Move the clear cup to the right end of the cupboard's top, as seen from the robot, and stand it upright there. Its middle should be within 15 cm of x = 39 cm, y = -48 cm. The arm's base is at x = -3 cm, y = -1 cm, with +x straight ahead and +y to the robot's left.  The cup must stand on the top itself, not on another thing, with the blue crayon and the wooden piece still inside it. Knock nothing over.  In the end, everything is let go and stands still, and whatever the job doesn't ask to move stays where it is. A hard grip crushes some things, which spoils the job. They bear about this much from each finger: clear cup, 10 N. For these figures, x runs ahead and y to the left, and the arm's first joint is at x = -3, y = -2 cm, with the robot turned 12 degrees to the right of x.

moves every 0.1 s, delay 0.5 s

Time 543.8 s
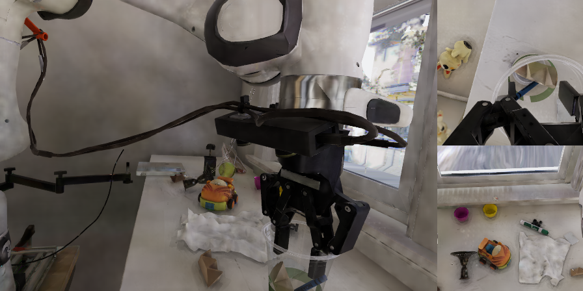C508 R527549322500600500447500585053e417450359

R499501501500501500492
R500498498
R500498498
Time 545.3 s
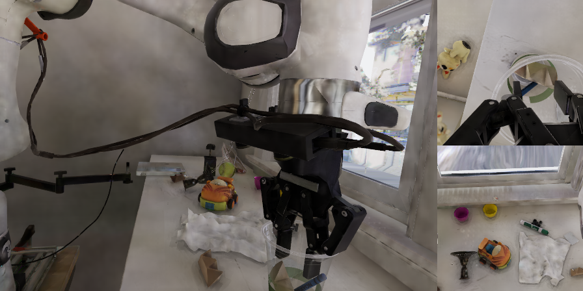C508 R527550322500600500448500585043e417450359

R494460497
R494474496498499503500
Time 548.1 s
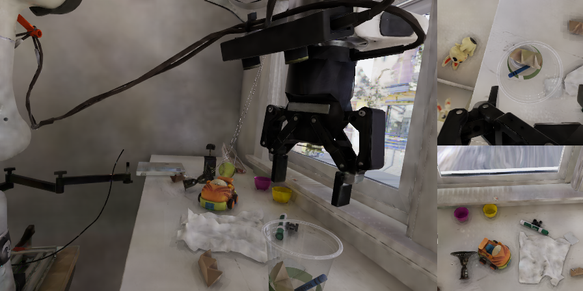C508 R527528322500600500447500585087e413448359

hold
hold
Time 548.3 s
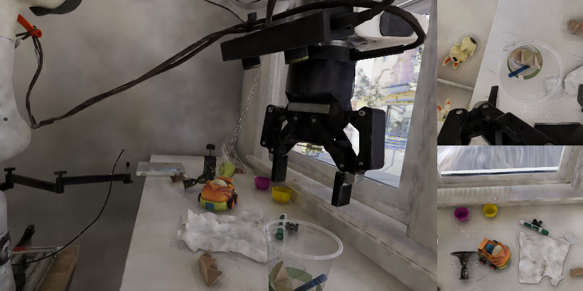C508 R527528322500600500447500585087e413448359

hold
hold
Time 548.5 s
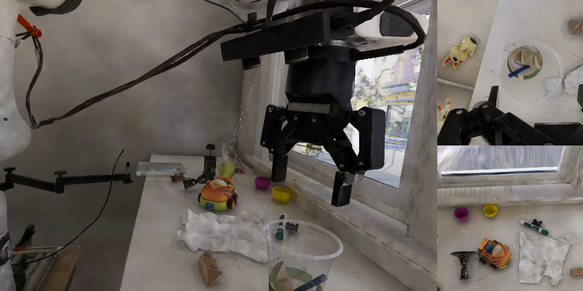C508 R527528322500600500447500585087e413448359

hold
hold
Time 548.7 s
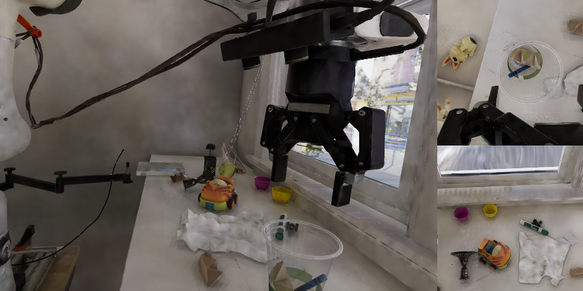C508 R527528322500600500447500585087e413448359

hold
hold
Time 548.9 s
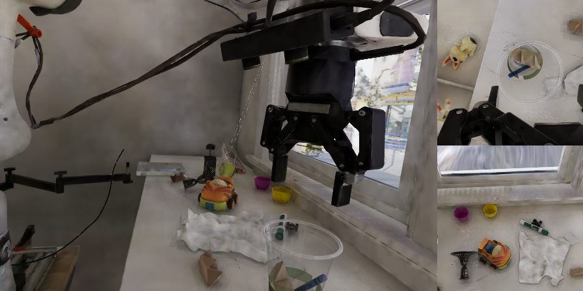C508 R527528322500600500447500585087e413448359

hold
hold
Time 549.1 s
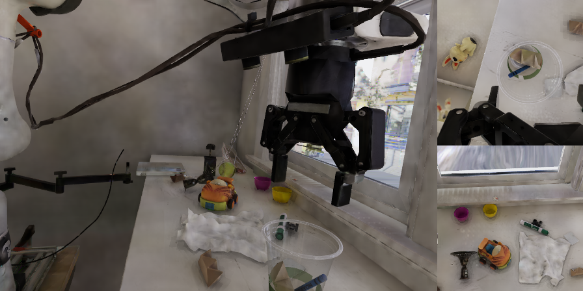C508 R527528322500600500447500585087e413448359

hold
hold
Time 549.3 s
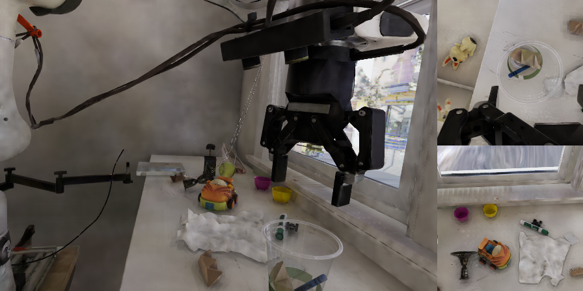C508 R527528322500600500447500585087e413448359

done
